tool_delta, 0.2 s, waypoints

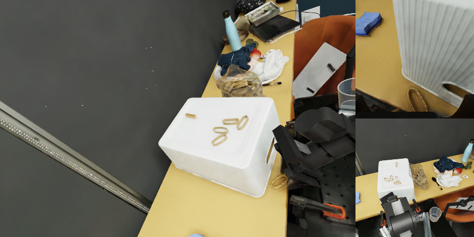R 60 555 259, -81 58 6, 8 1 100, 48. Camera 582, -32 58 75, 88 48 0

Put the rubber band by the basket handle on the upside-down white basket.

R510505511498504501500
